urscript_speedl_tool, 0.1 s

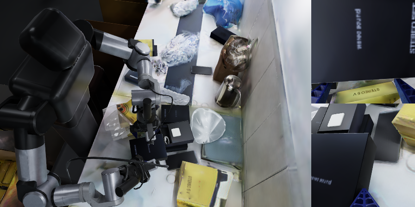R -24 1016 327, 51 65 57, 41 39 -82, 0. L -52 1010 463, -4 97 -23, -97 -9 -21, 89. Camera 1159, 0 84 55, 100 0 0

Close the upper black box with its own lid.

speedl(in_tool([0.113, -0.036, 0.055, 0.00, 0.00, 0.00]), a=5) # right
rq_move(255) # right
speedl(in_tool([-0.026, -0.107, -0.087, 0.01, -0.03, 0.03]), a=5) # left
rq_move(34) # left
